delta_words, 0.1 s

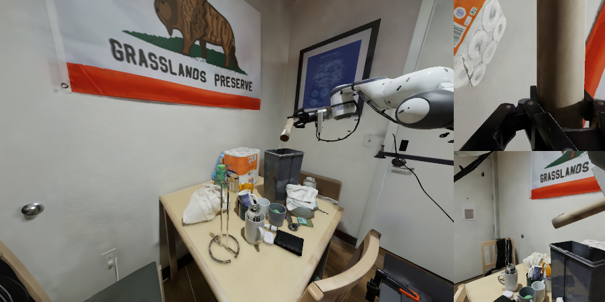R 433 -18 933, -91 23 34, -33 -90 -28, 47. Camera 533, 0 21 98, 100 -1 0

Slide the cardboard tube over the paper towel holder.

R left 31 up 4 near 47 tipaway 6 ccw 2 close 1
